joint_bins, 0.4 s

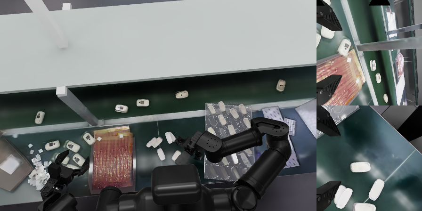R joints 95 -125 -66 -151 7 55 69, 240 -124 50, -3 1 -100, 70 71 -1, 108. L joints 35 9 62 -135 7 37 -73, 271 448 127, 77 -30 -56, -37 -93 -3, 108. Camera 77 42 1265, 35 -2 -94, -9 -100 -1

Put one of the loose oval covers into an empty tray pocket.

128 122 129 129 135 130 133 255 128 128 128 128 128 128 128 255
